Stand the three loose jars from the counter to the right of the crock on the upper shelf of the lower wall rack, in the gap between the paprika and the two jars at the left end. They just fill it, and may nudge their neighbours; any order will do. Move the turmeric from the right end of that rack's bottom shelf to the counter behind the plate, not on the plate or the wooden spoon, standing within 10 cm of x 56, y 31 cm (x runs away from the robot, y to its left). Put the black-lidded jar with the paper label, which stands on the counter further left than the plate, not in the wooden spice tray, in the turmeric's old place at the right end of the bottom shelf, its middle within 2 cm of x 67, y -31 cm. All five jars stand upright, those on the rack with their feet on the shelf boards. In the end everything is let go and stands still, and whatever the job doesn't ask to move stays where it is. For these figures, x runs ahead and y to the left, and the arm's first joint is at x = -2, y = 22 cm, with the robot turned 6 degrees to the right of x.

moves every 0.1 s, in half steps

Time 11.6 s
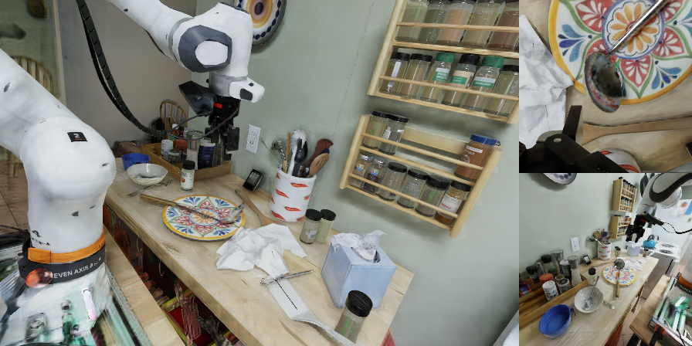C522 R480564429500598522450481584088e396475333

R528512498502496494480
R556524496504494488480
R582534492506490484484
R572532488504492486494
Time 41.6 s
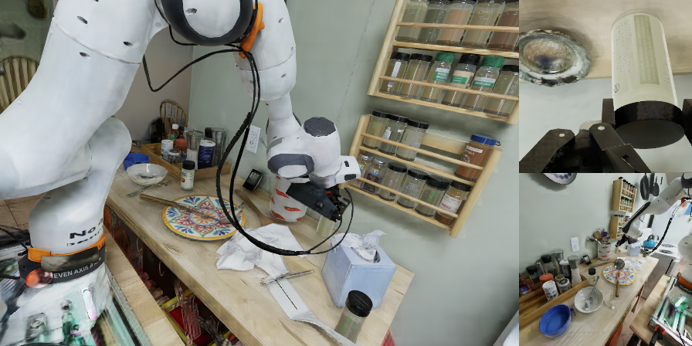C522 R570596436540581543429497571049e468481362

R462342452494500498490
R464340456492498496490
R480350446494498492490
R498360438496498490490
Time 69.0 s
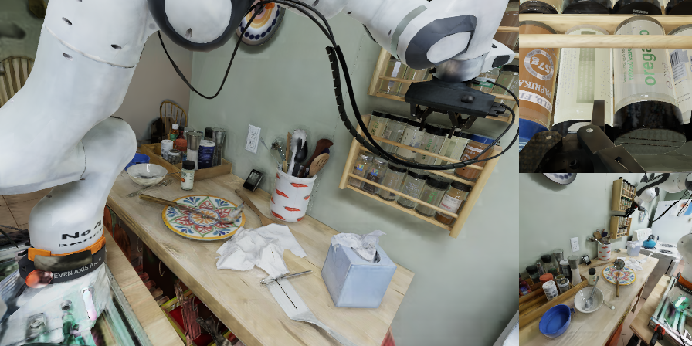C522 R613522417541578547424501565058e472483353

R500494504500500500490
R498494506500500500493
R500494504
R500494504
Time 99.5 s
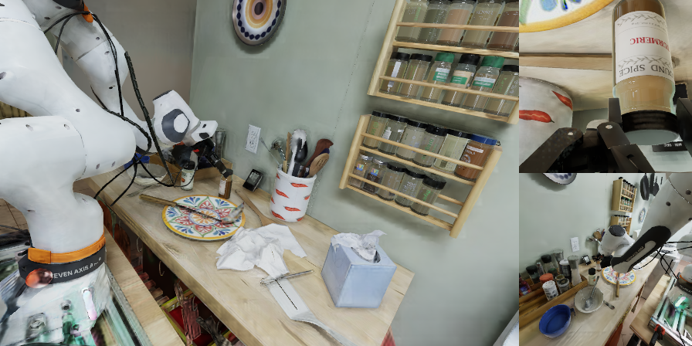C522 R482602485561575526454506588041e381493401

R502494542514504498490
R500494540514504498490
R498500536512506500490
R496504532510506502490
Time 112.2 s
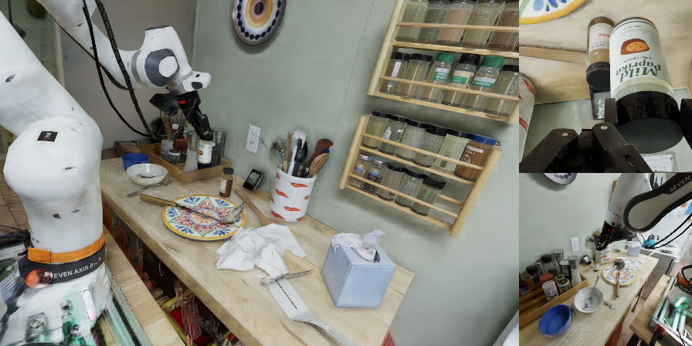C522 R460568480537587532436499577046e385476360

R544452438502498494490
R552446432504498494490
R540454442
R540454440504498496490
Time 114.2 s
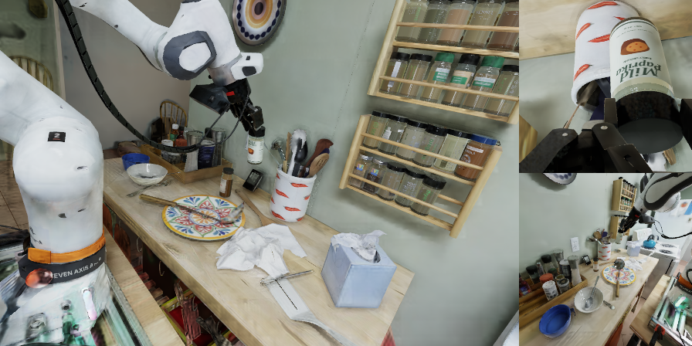C522 R502547443545580539438497579046e384478344

R560470454510498490490
R570470448510498490490
R558474458508498492490
R564478458508498492490
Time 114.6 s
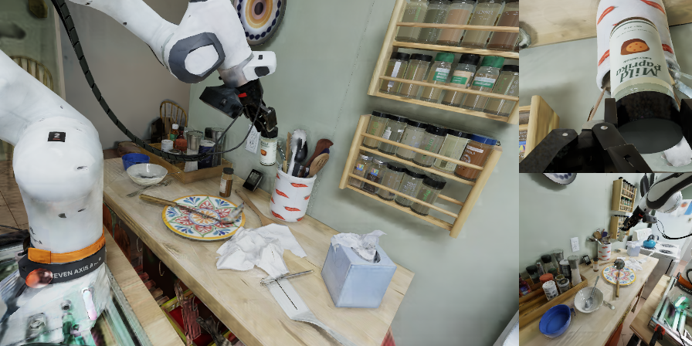C522 R511545435548577541439496579046e386477342

R570480460510498490490
R582480454512498490490
R566484464510498492490
R566486468510496492490
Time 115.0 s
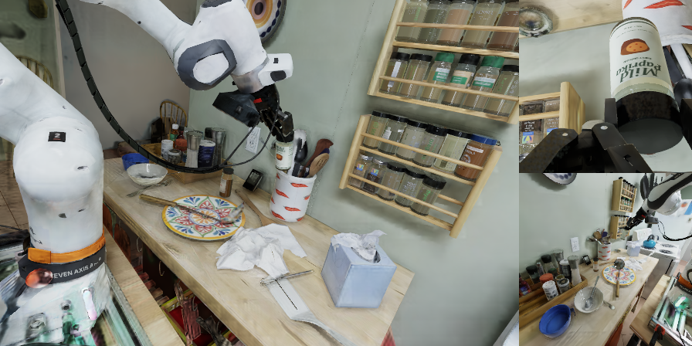C522 R521544428552574543440495580046e391475342

R570482472510496492490
R580478470512496490490
R568478478510496492490
R574478478512498492490
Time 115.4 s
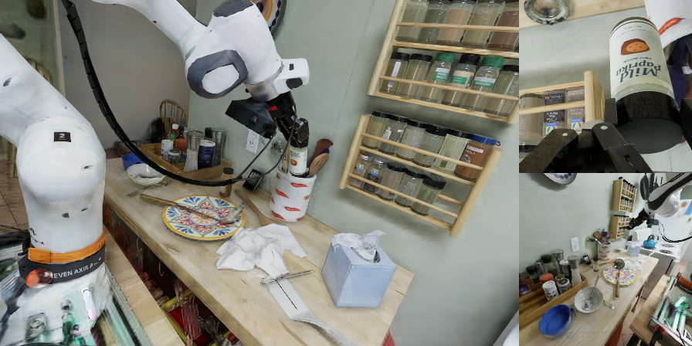C522 R530544421554571546440494580046e398473340

R578478476512498490490
R588476471512498488490
R574478476510498490490
R578480474510498490490
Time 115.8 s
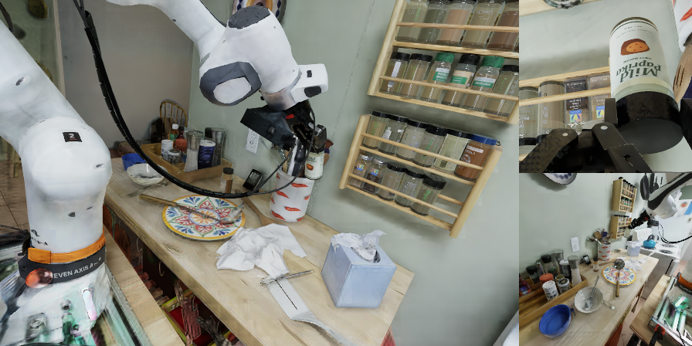C522 R540544416556567548440493580046e407471337

R582478472510498490490
R592476467512498488490
R574478476508498490490
R576478474508498490490
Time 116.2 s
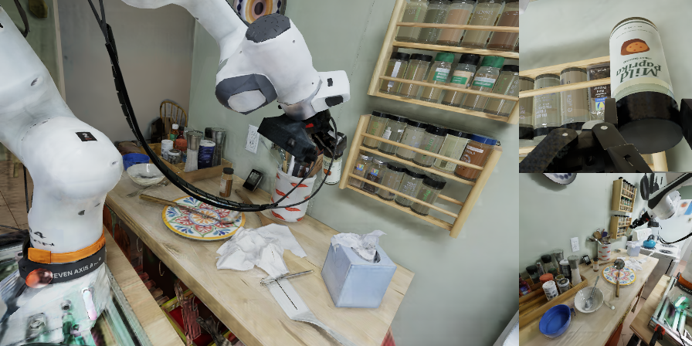C522 R550544410559563551440491580046e416471333

R580476472510500490490
R586476467510500488490
R594476461512500488490
R596476459512500488490
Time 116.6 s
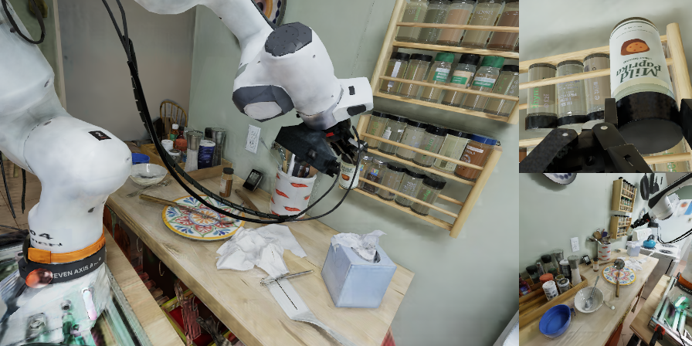C522 R561544404561559553441490580046e425472328

R598476459512500488490
R598474459512500486490
R596472459514498486490
R594470461516498486490
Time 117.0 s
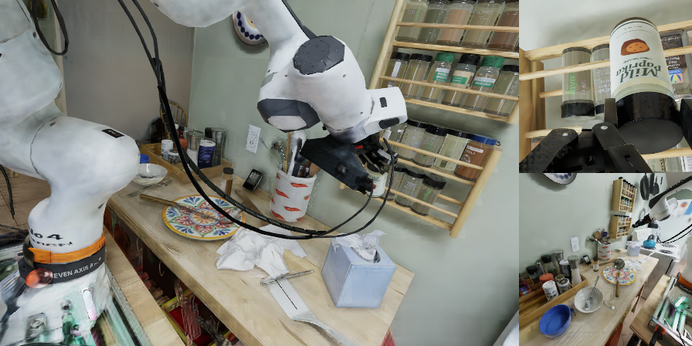C522 R574544397565555553442491581046e435475324

R572470472516496488490
R572472470516496488490
R576474468516498488490
R588474463516498488490
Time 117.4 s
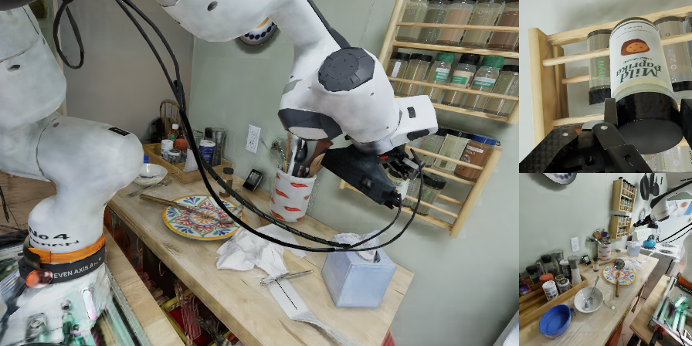C522 R584543391567550555442489581046e443480318

R574476472514498488490
R578476472514496488490
R582478472514496486490
R594478467514496486490
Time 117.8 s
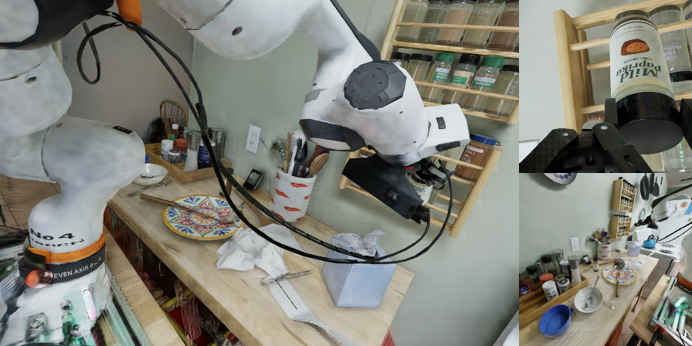C522 R594542385569546556443487581046e450485315

R574482476512494488490
R580484494512494490490
R586484513510494490490
R578484518508494492490
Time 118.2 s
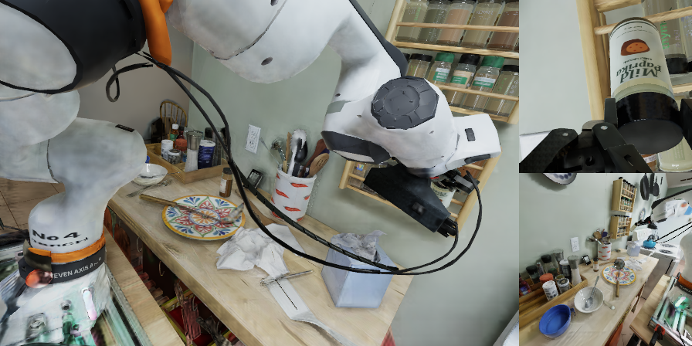C522 R604541383571542557443486581046e457490312

R576486532506494492490
R568486536506494494490
R558488532504494494490
R552492530504494494490
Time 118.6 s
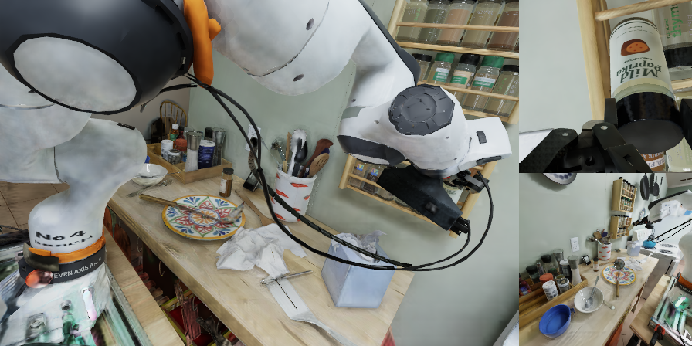C522 R612541387571540558442486580046e464492315

R546494526504496496490
R542498522504496496490
R538498518504496496490
R534500514
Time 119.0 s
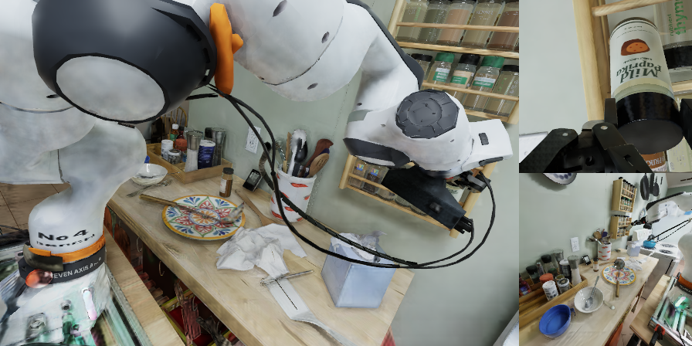C522 R615542391571540559441486580046e468494318

R532502512
R530504510
R528506510
R526506510
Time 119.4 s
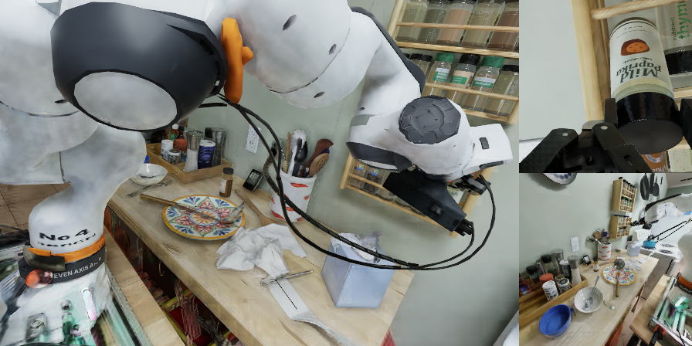C522 R617543392570540559441486579046e470495318

R524500508
R522496504
R520494502
R520492500
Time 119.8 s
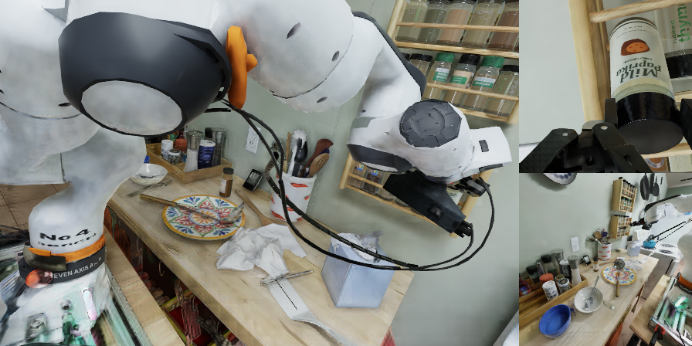C522 R618544393570539560441485579046e471496318

R518492500
R518494502
R516494502
R512498502
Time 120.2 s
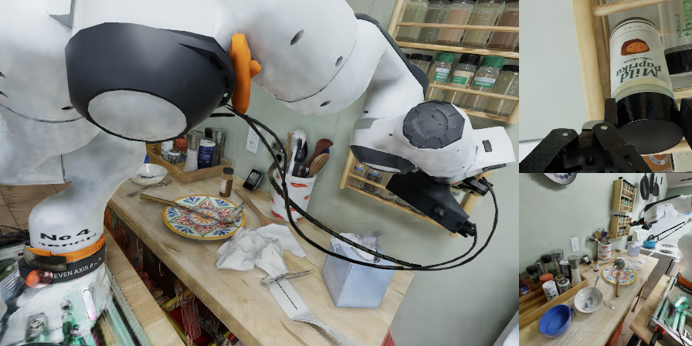C522 R619543393570538560441485579046e472497318

R506498500
hold
hold
hold
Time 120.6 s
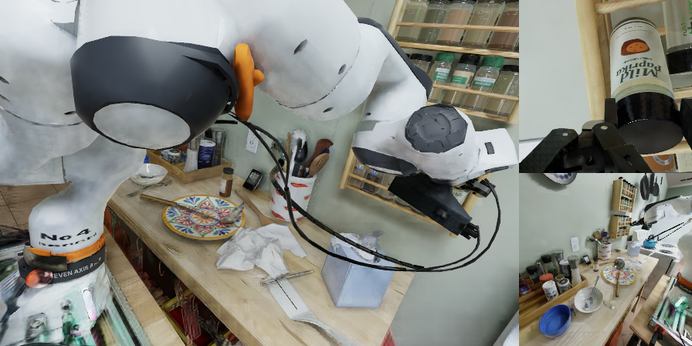C522 R620544393570537560440485579046e473498318

hold
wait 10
R502510506496502500490
R506520512
R510528520492502504490
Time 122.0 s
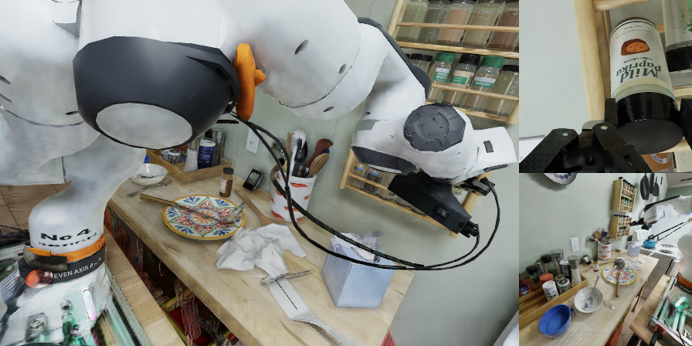C522 R620543394571537560440486579046e474498319

R514538524488502506490
R520538522484502508490
R526530518484504510490
R526524516486504510490
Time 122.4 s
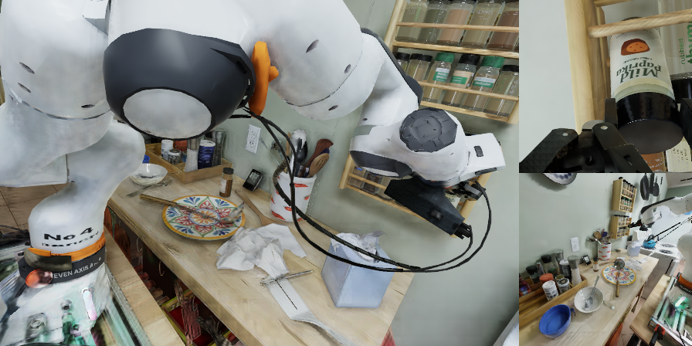C522 R622550398570543558441490580046e476497324

R526524514488504510490
R518516508492502508490
R518516504492502508490
R516516504494500510490
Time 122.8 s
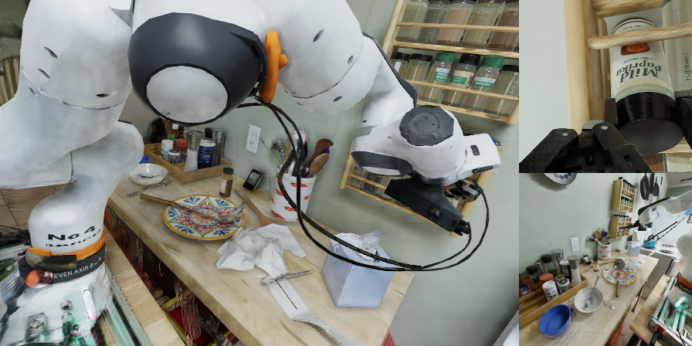C522 R624553400569547555441492581046e478495330

R514512502494500508490
R512506500494502510490
R508502500494502510490
R508498498494502510490
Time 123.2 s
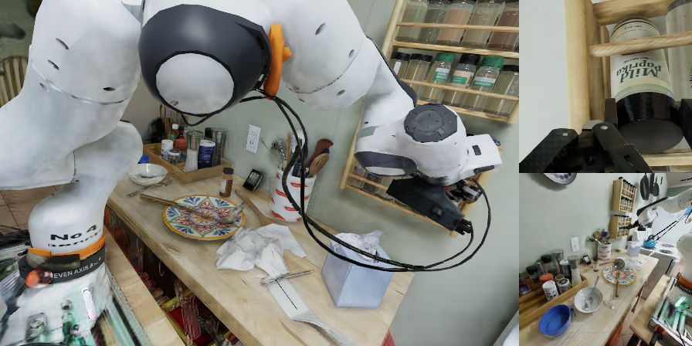C522 R625554401568550553442493581046e479494334

R506496498492502510490
R506496498492502512490
R506496498492502512490
R506496498492502512490
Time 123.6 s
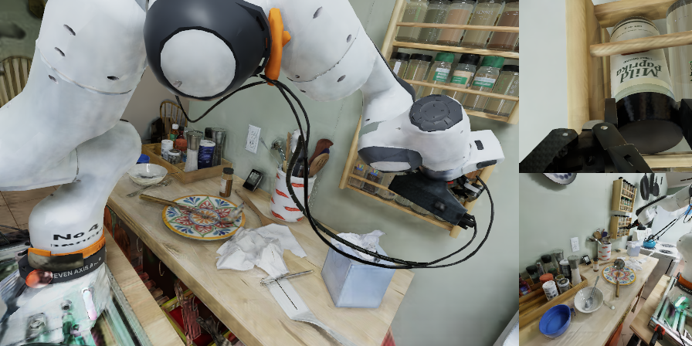C522 R626554401567554551442495581046e479492339

R504496498494502510490
R504496498494502510490
R504496498494502510490
R506496498494502512490
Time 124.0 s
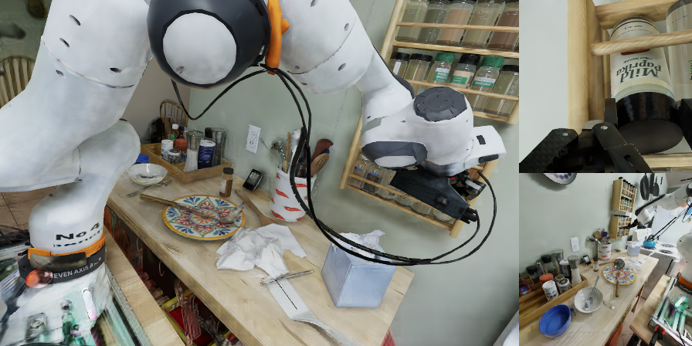C522 R626553401565558549442496582046e478490343

R506496500492502512490
R506496500492502512490
R504498500492502512490
R504498500494504512490
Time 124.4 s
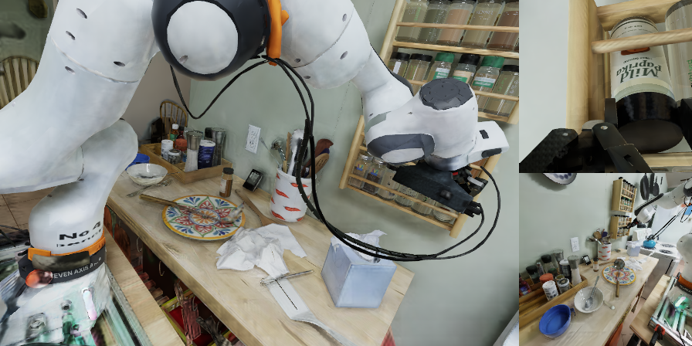C522 R627553402563562546443497582046e478489346

R504498500494504512490
R504498500492504512490
R504498502492502512490
R504498502492502514490
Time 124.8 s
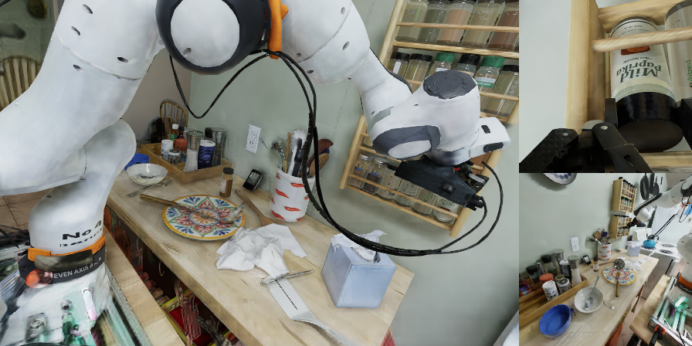C522 R627553402561566543443499582046e478489350

R504498502492502514490
R504498500494504512490
R502500498498504508490
R502500498500502506490
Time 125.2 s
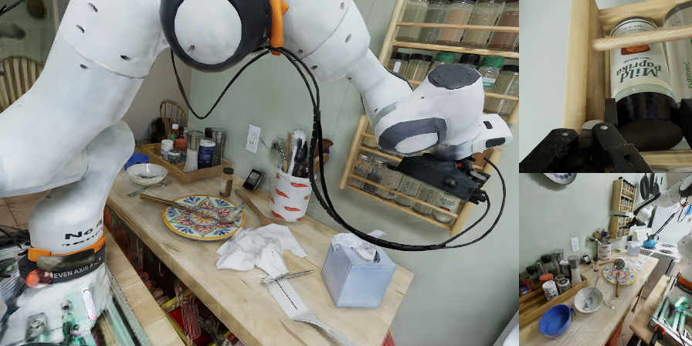C522 R627553403560569541443500582046e478489352

R500500498500502506490
R500500498500502506490
hold
hold
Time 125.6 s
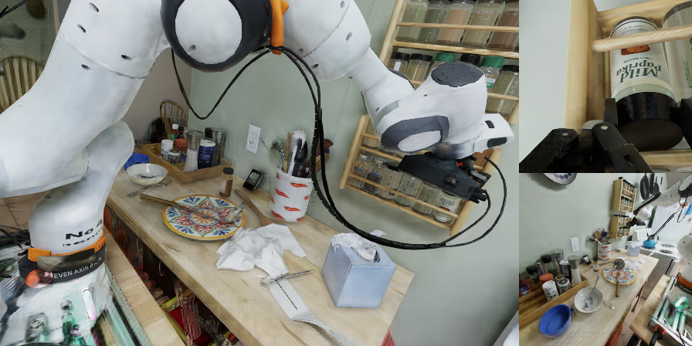C522 R627553403558570541444498583046e478489352

hold
hold
hold
hold
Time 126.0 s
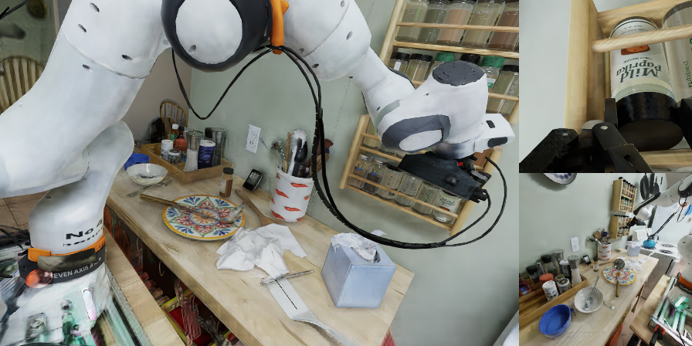C522 R627553403558570541444498583046e478489352

R500500498500500500514
R500500498500500500507
R500500498500500500507
hold
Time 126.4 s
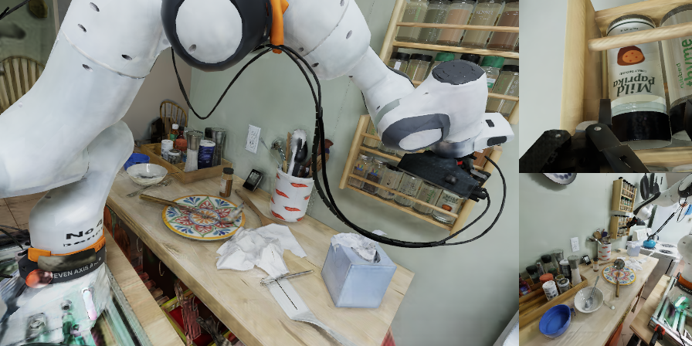C522 R627552403558571541444498583052e478489352

R502502494
R500504498
R500504498
R500504498
R500504498
R500504498
R480490482
R458478464
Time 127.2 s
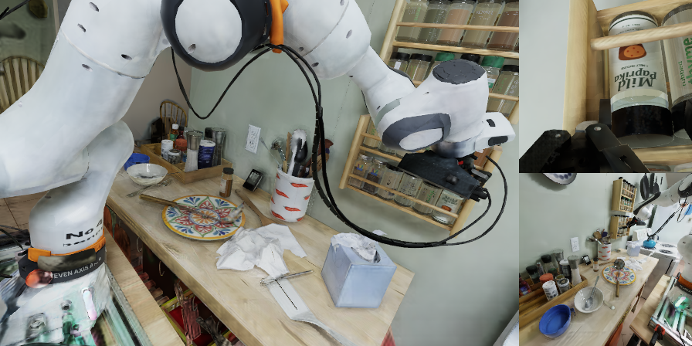C522 R627552402558570541444498583052e477488352

R448470456
R430470442
R418478442
R410488451
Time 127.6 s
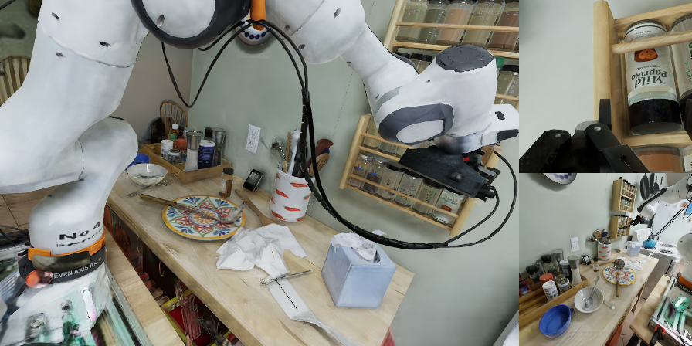C522 R621547393559570541446497584052e471483348

R422496470
R430500476
R438502484
R442502484
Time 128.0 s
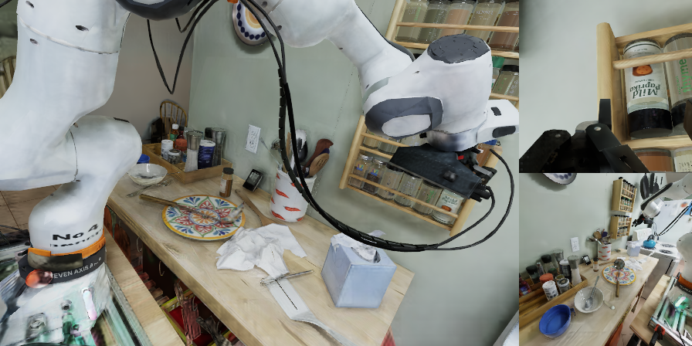C522 R614546387559570540446497584052e464479347

R448502486
R454500488
R460500492
R464500496
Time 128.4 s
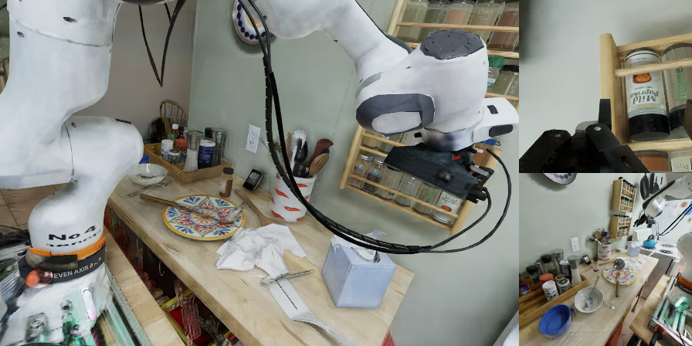C522 R610546384559570540446498584052e459476347

R466500498
R466502498
R468502498
R474502502
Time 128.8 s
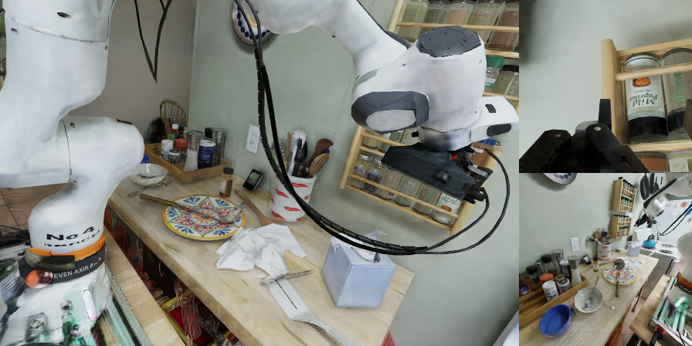C522 R607546382559570540446498584052e457475348

R478502506
R482502510
R484502512
R484502510
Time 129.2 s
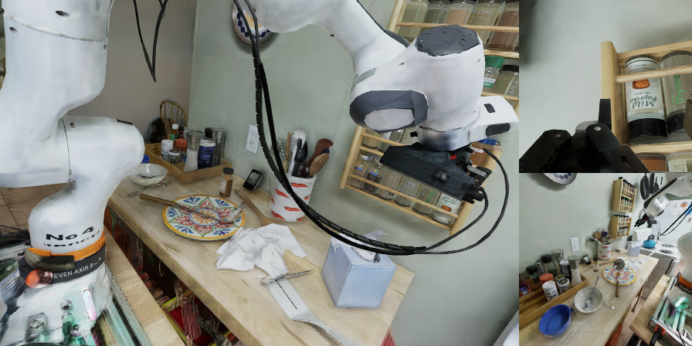C522 R607546382559570540446498584052e456475348

R484500510
R486500508
R490500504
R496500502
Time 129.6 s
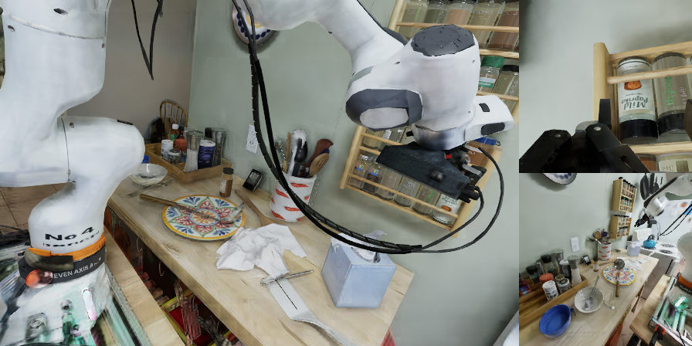C522 R605546383558570541444498583052e455474349

hold
hold
hold
hold
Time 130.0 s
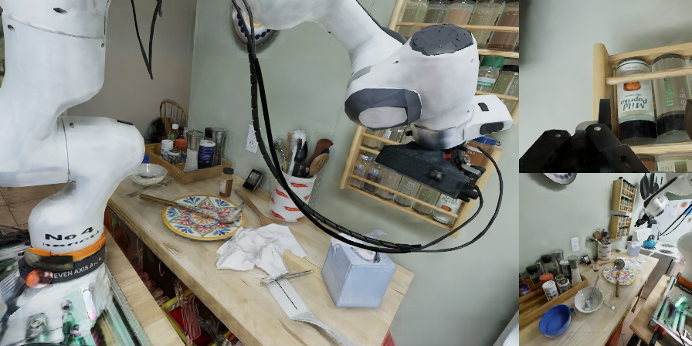C522 R605546383558571541444498583052e455474349

hold
hold
hold
hold
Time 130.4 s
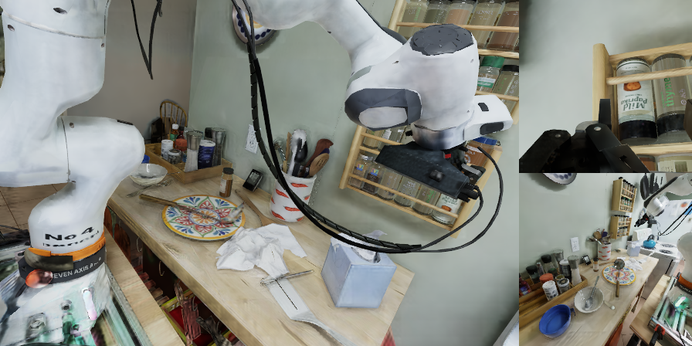C522 R605546383558571541444498583052e455474349

hold
hold
hold
hold
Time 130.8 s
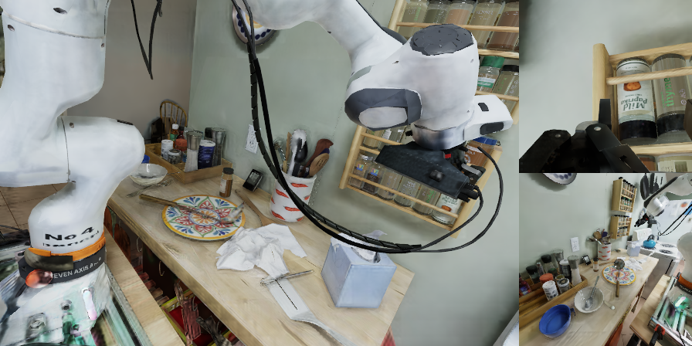C522 R605546383558571541444498583052e455474349

done
